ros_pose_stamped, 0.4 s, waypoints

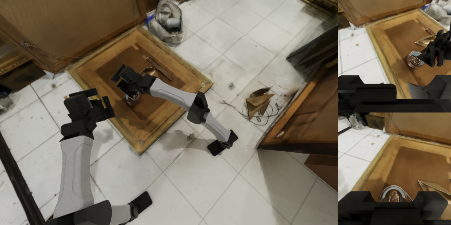R 551 5 126, 66 37 -66, 50 -87 0, 38. L 468 169 186, 65 -20 -73, -29 -96 0, 73. Camera 120 14 780, 28 -19 -94, -55 -84 1
right_pose: {position: {x: 0.5513, y: 0.0054, z: 0.1259}, orientation: {x: -0.879, y: -0.234, z: -0.401, w: 0.105}}
right_gripper: {position: 0.0382}
left_pose: {position: {x: 0.4677, y: 0.1695, z: 0.1857}, orientation: {x: 0.921, y: -0.136, z: 0.361, w: 0.055}}
left_gripper: {position: 0.0732}

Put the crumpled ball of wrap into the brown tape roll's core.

right_pose: {position: {x: 0.5092, y: -0.0179, z: 0.1585}, orientation: {x: -0.890, y: -0.237, z: -0.377, w: 0.098}}
right_gripper: {position: 0.0531}
left_pose: {position: {x: 0.4677, y: 0.1694, z: 0.1855}, orientation: {x: 0.921, y: -0.136, z: 0.361, w: 0.055}}
left_gripper: {position: 0.0740}
